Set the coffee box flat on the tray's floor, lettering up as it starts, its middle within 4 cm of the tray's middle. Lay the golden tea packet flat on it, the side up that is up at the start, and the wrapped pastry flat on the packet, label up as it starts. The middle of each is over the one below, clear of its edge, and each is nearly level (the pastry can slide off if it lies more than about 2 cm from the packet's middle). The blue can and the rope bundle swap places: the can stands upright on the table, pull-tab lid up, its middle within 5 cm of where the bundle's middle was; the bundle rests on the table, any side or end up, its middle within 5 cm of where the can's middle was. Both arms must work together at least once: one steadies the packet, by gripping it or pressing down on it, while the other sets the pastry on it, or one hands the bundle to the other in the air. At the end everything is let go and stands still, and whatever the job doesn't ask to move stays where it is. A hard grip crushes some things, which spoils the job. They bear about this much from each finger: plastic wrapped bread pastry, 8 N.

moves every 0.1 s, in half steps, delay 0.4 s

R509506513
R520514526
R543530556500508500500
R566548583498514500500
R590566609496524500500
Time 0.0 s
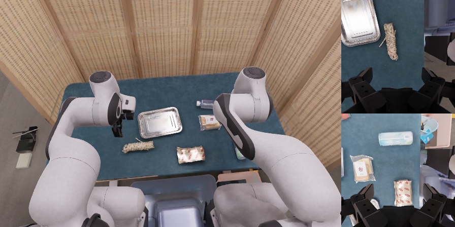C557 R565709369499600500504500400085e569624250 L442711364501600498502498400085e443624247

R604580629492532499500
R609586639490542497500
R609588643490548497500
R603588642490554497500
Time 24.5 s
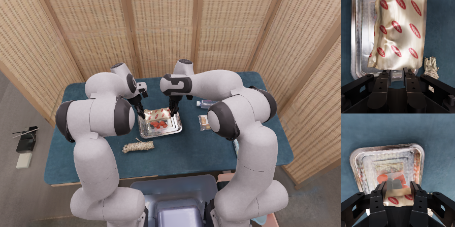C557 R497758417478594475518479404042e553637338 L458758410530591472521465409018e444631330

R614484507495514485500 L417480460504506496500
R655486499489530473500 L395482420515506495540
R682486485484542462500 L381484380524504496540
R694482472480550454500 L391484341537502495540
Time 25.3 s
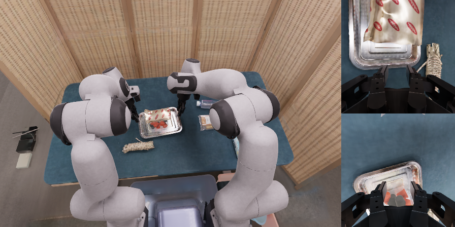C557 R511760418482594472500471404042e555637339 L446761405530592476518470406039e441629326

R672478446477556446528 L491528367530502497500
R670478446477558446515 L502530414520504498500
R668482448477558448500 L507530448512504499500
R666486446475558447500 L507514473508504499500
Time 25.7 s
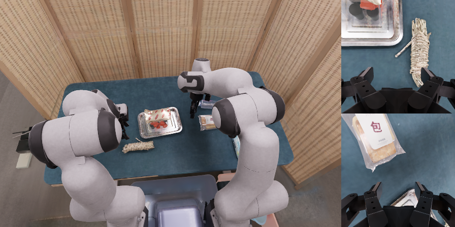C557 R532761414493593464465464414064e558636339 L436764383533594495518488402083e439621309

R666490446475558447500 L501504486506504501500
R664494447473558447500 L497502486
R662496449473558447500 L493500485
R658498449473556449500 L493500485
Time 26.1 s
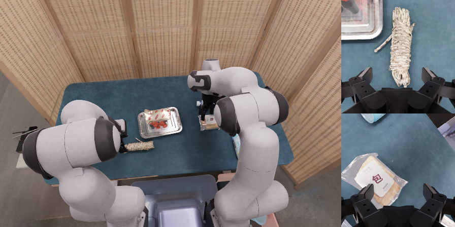C557 R552761408501588453432467434085e560636339 L437769371534594503518497402085e439619303

R656500449473554449500 L496500484
R638504445476546458500 L496500484
R622508443479538464500 L495498485
R592508446484524474500 L495496489
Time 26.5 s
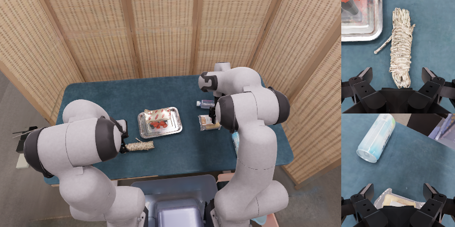C557 R570763401504581442409479463085e562639342 L437770372534594504518498402085e440619303

R567506448488512483500 L496492496
R548494458491504489500 L500490500
R539486466495500491500 L502490502
R539478474497500494500 L502490502
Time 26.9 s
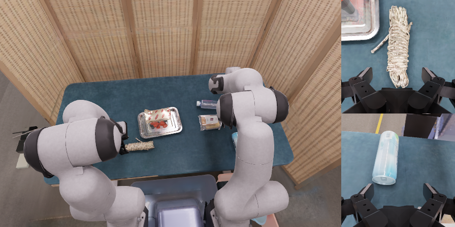C557 R585767395503575433401494488085e564643347 L437771370533594504516498401085e440619303

R539476476497498494500 L502490500
R538476478497498494500 L502492498
R538476478497498494500 L502496496
R534476477 L502498496
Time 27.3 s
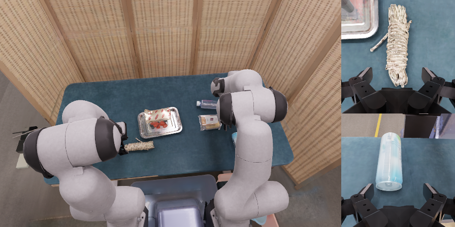C557 R588771392503572431400497492085e564645349 L436771370533594504516499401085e439619303

R524478480
R513480485
R503486492
R496494498
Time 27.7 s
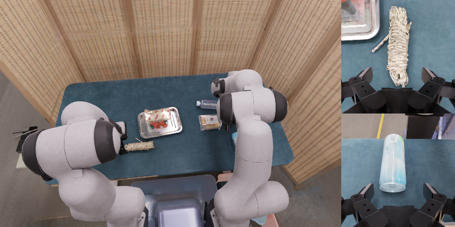C557 R590770391505572430400499491085e565645348 L436769370533594505516500401085e439618302

R494500501
R494506501
R496506502
R496506502
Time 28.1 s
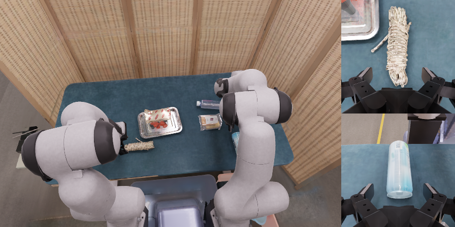C557 R593767389505571430400499492085e566643347 L436769370534594505516500401085e439618301

R498506504
R500506504
R502506504
R504504502
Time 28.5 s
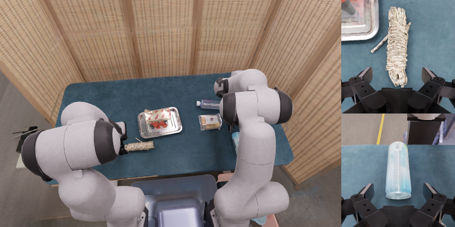C557 R592767388505571430400499492085e566642346 L437769369534594505516500401085e439618301

R504504502
R504504504
R504502504
R501502506
R501500506
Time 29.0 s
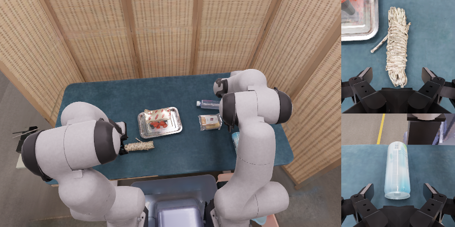C557 R592767388505571430400499491085e566643346 L437769369534594505516499401085e439618301

R501500506
R502500504
hold
hold
hold
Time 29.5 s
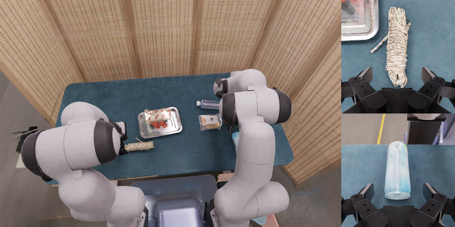C557 R592768388506571430400499491085e566643347 L437769369534594505516499401085e439618301

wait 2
R503512488 L504516500
R504524476 L510528501
R506546456 L518550502
R506562438 L526570504
R504562434 L525576506
R504552438 L519574508
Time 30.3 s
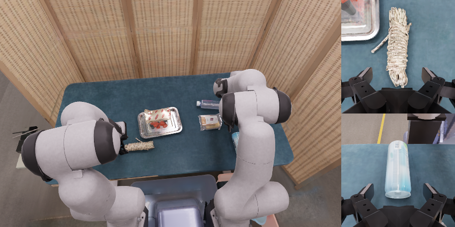C557 R592768389506571430400499491085e566643347 L437769370534594505517499401085e439618302

R502530458 L511556507
R500514476 L503538508
R499504488504500500460 L499524508504500504460
R499500492504500500460 L497516508504500504460
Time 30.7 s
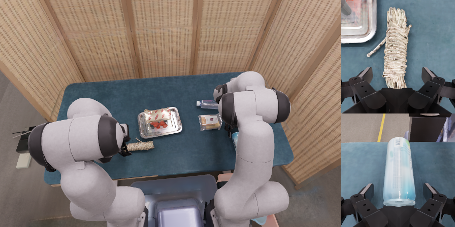C557 R593776382506570429400500491085e566644348 L440775369536593505518498402085e440620308

R499500492504500500460 L497512506504502504460
R499500492504500500460 L498512504504502504460
R497500492504500500460 L500512502504502504460
R497500492504500500460 L500514500502500502460
